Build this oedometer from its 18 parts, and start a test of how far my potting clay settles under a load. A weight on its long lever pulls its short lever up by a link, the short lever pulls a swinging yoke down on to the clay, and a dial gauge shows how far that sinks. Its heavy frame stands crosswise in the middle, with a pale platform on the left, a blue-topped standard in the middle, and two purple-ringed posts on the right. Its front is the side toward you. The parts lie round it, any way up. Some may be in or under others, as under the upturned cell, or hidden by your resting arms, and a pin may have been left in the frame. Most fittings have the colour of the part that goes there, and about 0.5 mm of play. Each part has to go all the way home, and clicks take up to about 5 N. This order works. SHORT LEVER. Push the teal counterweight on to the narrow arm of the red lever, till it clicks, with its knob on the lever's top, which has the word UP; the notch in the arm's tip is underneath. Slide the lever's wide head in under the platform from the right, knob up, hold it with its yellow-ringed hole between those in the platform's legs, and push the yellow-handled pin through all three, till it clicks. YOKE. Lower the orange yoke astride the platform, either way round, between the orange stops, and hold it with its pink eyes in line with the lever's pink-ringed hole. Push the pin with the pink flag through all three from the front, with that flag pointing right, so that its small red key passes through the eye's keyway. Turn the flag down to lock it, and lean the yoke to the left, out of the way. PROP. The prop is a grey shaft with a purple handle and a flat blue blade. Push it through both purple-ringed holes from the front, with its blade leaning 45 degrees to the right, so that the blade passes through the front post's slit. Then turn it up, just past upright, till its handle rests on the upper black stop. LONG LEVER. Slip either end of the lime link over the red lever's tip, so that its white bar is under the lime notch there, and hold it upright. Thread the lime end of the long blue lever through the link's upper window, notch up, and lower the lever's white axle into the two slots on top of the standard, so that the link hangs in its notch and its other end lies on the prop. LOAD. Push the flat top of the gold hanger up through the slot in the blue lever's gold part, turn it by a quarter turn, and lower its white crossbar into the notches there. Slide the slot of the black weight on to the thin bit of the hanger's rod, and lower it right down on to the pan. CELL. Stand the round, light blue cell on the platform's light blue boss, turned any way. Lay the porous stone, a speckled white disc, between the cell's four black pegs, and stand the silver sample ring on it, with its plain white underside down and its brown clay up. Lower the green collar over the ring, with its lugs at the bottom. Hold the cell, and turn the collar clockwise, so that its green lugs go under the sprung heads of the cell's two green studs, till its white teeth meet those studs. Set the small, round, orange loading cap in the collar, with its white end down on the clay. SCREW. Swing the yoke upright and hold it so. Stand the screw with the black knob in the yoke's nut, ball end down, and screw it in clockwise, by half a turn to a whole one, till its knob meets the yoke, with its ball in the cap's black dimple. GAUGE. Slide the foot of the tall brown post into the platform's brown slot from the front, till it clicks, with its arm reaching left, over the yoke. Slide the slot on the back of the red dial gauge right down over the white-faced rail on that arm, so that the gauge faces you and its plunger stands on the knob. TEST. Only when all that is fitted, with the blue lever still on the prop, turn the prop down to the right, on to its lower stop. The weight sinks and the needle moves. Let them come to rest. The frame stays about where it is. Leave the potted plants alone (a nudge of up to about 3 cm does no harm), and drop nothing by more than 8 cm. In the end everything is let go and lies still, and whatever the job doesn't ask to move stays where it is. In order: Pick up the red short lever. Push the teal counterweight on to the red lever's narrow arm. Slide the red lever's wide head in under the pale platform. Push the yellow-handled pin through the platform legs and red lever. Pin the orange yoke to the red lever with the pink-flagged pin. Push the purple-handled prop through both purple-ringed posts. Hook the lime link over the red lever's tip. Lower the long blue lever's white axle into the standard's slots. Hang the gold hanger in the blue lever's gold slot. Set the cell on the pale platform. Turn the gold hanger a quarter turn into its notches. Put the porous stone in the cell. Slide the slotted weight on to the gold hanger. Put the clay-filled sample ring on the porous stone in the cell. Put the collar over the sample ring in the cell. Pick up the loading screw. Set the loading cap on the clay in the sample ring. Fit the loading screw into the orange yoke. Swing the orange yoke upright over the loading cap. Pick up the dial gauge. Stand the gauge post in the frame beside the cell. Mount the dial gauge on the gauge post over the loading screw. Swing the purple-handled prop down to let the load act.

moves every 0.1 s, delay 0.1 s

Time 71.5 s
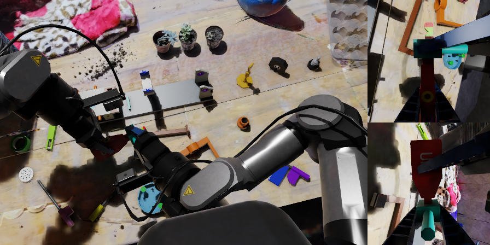C572 R466688303439549562477414545034e564637288 L452689292545584470543451424020e408607256

L508499502e508497505
R498499499 L509499503e509497506
R497499499 L511499504
R496498498 L512499504
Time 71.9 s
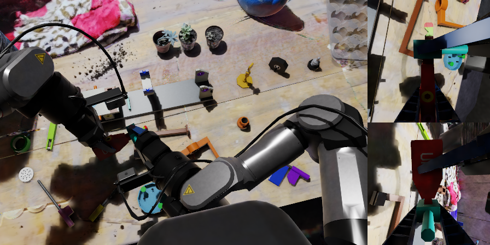C572 R467688304439549563476414545034e564637288 L453690293544585470543451424020e410606258

R496498497 L500500500500500500490
R495497496 L500500500
R495497496
R498498498
